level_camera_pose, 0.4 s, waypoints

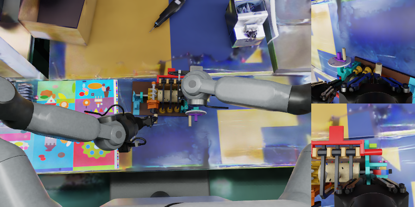R 126 1051 314, -1 98 18, 100 1 -2, 10. L 1 1032 222, 52 79 32, -84 55 -1, 8. Camera 1135, 0 96 26, 100 0 0
R532763329499598518600501498010 L500758305552579532416555499008

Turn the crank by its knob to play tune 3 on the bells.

R532763329499598518600501498000 L499759305554578532418557501036
